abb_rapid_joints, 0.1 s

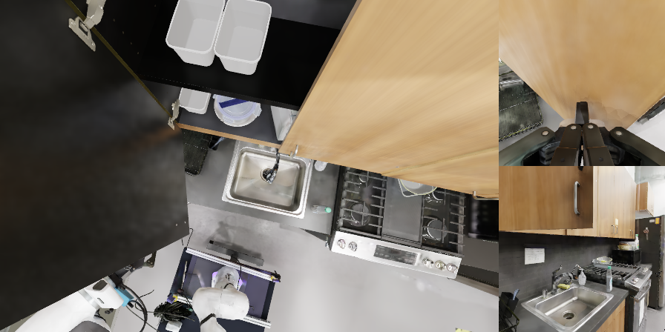R joints 8 -43 35 -104 -24 93 60, 299 244 707, 72 -33 -61, -42 -91 0, 0. Camera 460 -4 1379, 18 5 -98, 27 -96 0
MoveAbsJ [7.7,-43.3,34.8,-104.4,-24.0,93.3,59.7], vmax, fine, tool0;
g_MoveTo 0.0;

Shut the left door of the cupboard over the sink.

MoveAbsJ [10.1,-46.9,29.1,-111.0,-24.0,97.4,56.9], vmax, fine, tool0;
g_MoveTo 0.1;
